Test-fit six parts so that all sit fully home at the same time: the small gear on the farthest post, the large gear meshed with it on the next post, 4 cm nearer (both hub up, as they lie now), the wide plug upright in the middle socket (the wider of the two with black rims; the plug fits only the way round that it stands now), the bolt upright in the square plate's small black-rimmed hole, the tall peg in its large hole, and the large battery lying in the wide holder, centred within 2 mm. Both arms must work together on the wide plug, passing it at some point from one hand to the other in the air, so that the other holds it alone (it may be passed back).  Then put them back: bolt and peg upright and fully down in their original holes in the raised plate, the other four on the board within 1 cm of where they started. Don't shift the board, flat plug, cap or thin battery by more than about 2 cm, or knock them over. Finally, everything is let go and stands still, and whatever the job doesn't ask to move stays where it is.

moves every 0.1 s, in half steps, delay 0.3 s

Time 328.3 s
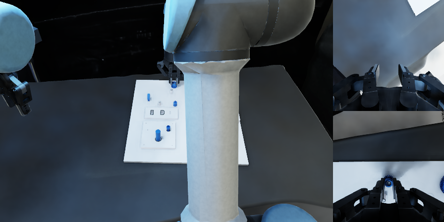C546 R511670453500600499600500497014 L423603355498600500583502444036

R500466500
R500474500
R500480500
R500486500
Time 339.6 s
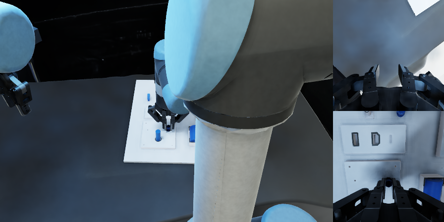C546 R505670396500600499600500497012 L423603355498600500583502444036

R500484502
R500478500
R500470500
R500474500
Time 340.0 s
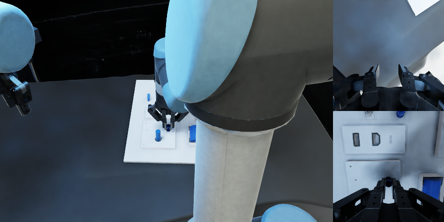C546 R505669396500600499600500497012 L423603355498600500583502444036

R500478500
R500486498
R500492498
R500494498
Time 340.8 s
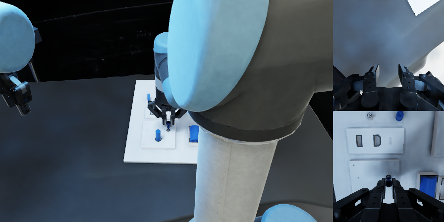C546 R505665396500600500600500497012 L423603355498600500583502444036

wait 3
R520502522
R575500579492500499490
R655498645484500501490
R735500693478500502490
R708500664480500502490
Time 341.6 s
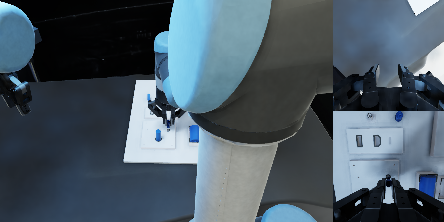C546 R506664397500600500600500497012 L423603355498600500583502444036

R733504654479500506490
R671504602486500505490
R651506580487500505490
R602506550492500503490
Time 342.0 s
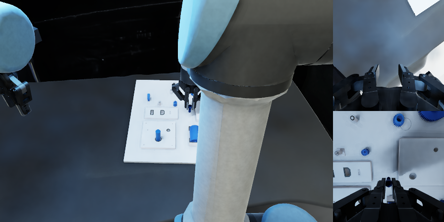C546 R527664416500600493600500497012 L423603355498600500583502444036

R565506530494500503490
R537506517
R517504508
R508504505
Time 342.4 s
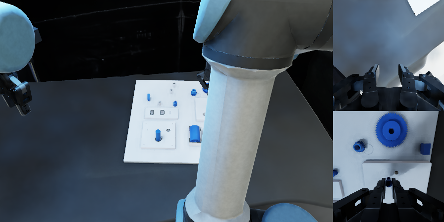C546 R545664426498599488600501497012 L423603355498600500583502444036

R504504502
R502504502
R500504500
hold
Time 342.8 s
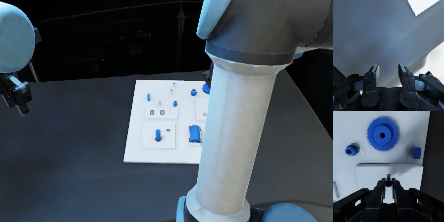C546 R549664428498599486600502497012 L423603355498600500583502444036

hold
hold
hold
hold
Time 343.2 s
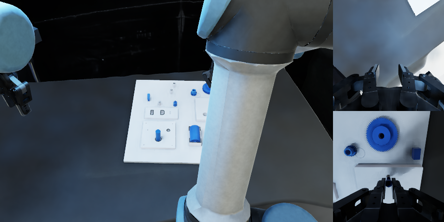C546 R549665428497599486600502497012 L423603355498600500583502444036

R498502498
R498504498
R498506496502500498490
R498508496
R498508496
R498506496
R498506496
R498504496
R498506496
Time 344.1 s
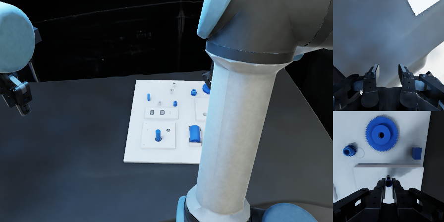C546 R549666428498599487600502497012 L423603355498600500583502444036

R498506498
R498506498
R498506500
R498506502
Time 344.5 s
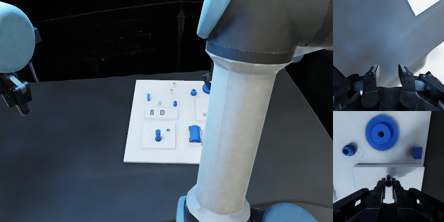C546 R549666427498599487600502497012 L423603355498600500583502444036

R498506502
R498506500508500499490
R500506500516500498490
R500506498516500498490
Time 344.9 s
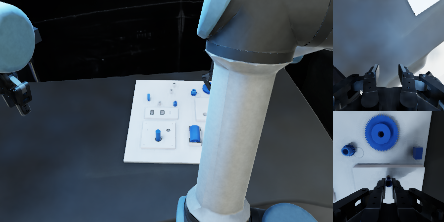C546 R549667427498599487600502497012 L423603355498600500583502444036

R500504498512500497490
R500500498508500499490
hold
hold
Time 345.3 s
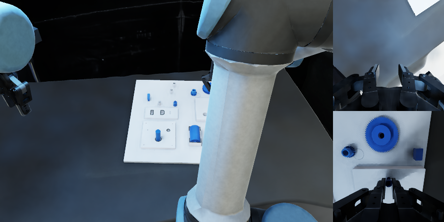C546 R549668428499600493600501497012 L423603355498600500583502444036

hold
hold
hold
hold
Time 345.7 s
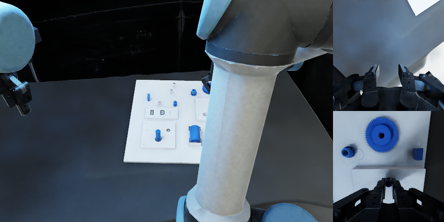C546 R549668427499600494600501497012 L423603355498600500583502444036

hold
hold
hold
hold
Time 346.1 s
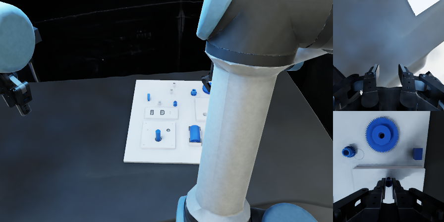C546 R549667427499600495600501497012 L423603355498600500583502444036

R500504498508500499490
R498506496514500497490
R498510496514500497490
R498514498512500497490
R498514498508500499490
R498512500
R500512500
R500510500
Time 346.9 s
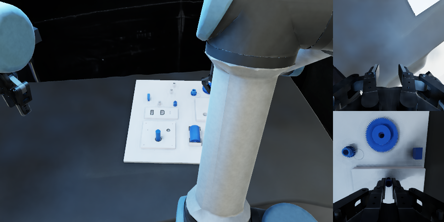C546 R549669427500600500600500497012 L423603355498600500583502444036

R500510500
R500508500500500500515
R500506502500500500515
R500506502500500500515
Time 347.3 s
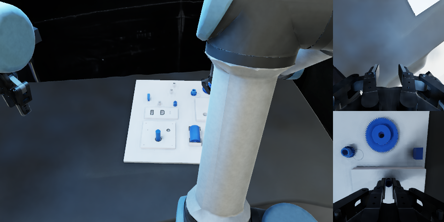C546 R549669427500600502600500497012 L423603355498600500583502444036

R500506502500500500515
R500492502500500500514
R500480502
R500468500
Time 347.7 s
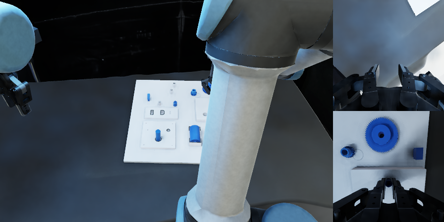C546 R549670427500600502600500497026 L423603355498600500583502444036

R500470502
R500474502
R500482502
R500486502
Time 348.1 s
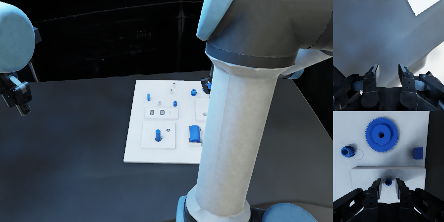C546 R549668427500600501600500497027 L423603355498600500583502444036

R500488502
R500490504
R500492504
R500494502
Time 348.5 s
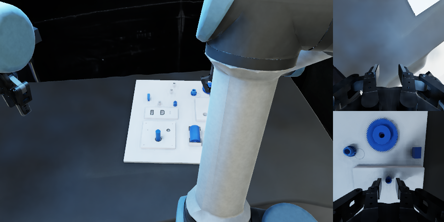C546 R549667427500600501600500497027 L423603355498600500583502444036

R500496502
hold
hold
hold
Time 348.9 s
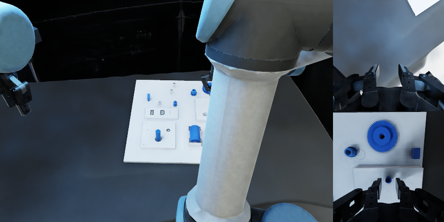C546 R549666427500600502600500497027 L423603355498600500583502444036

hold
R471498487
R400490452
R311480396498500500500
R322482401
R271476346
R327482375
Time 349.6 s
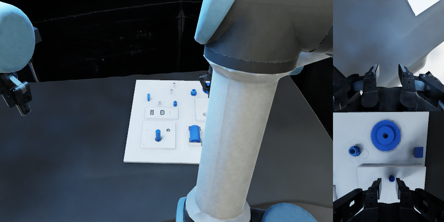C546 R545665426500600502600500497027 L423603355498600500583502444036

R303480331498498500500
R309482309
R350488341
R380490360
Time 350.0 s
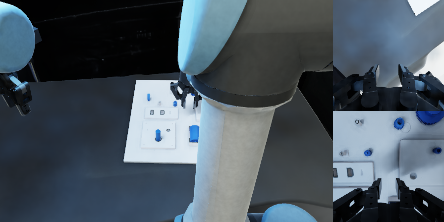C546 R518662409500600501600500497027 L423603355498600500583502444036

R426496407
R457498442
R479500466
R492502481
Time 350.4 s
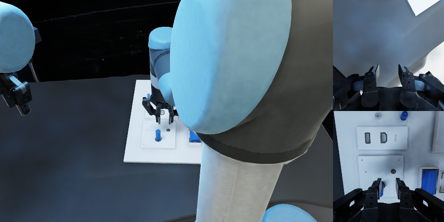C546 R499660391500600501600500497027 L423603355498600500583502444036

R497502490
R499504492
R501504494
R500502496
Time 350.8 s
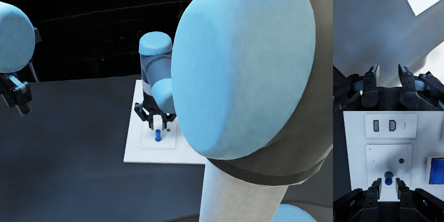C546 R497659388500600501600500497027 L423603355498600500583502444036

hold
hold
hold
hold
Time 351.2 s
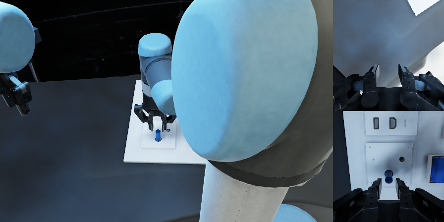C546 R497660387500600501600500497027 L423603355498600500583502444036

R500520504
R500556504
R502576502
R502568500
R502550500
R502532500
R502518500
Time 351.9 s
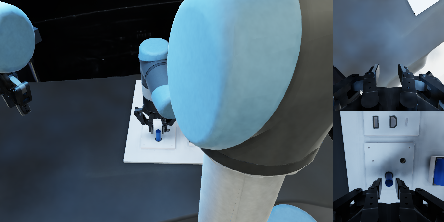C546 R497666387500600501600500497027 L423603355498600500583502444036

R502512500
R502508500
R502506500
hold
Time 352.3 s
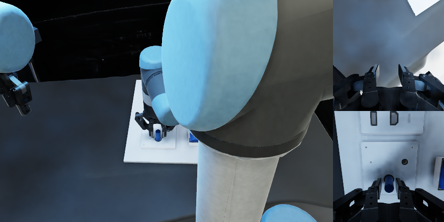C546 R497669387500600501600500497027 L423603355498600500583502444036

hold
hold
hold
hold
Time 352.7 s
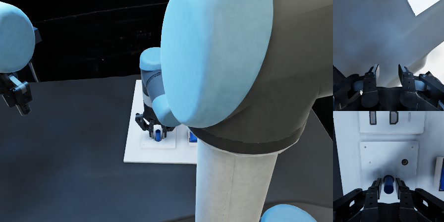C546 R497670387500600501600500497027 L423603355498600500583502444036

R498498500498500500473
R498498500498500500473
R498498500498500500473
hold
R498498502500500500481
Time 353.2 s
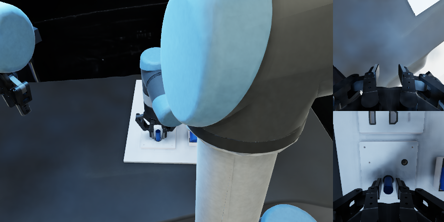C546 R497670387500600500600500497027 L423603355498600500583502444036

R500498502500500500485
R500498502500500500485
R500500502500500500485
hold
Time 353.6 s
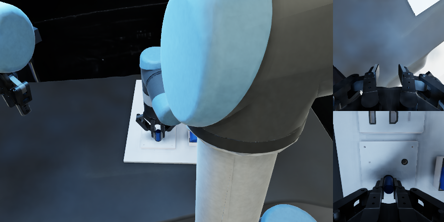C546 R497670387500600499600500497015 L423603355498600500583502444036

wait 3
R500498502
R500496502
R500492502
R500490502
R500486502
R500486502
R500484502
